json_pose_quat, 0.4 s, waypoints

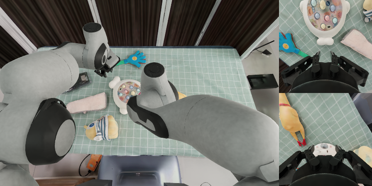R 477 -38 105, 0 0 -100, -80 60 0, 79. L 658 200 103, 0 1 -100, -80 60 1, 38. Camera 196 -1 867, 41 1 -91, 4 -100 0
{"right": {"position": [0.477, -0.038, 0.105], "rotation": [0.001, -0.450, 0.893, 0.001], "gripper": 0.079}, "left": {"position": [0.658, 0.200, 0.103], "rotation": [0.000, 0.446, -0.895, -0.003], "gripper": 0.038}}

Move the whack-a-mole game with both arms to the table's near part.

{"right": {"position": [0.481, -0.035, 0.040], "rotation": [0.001, -0.450, 0.893, -0.001]}, "left": {"position": [0.658, 0.201, 0.050], "rotation": [0.000, 0.453, -0.892, -0.002]}}
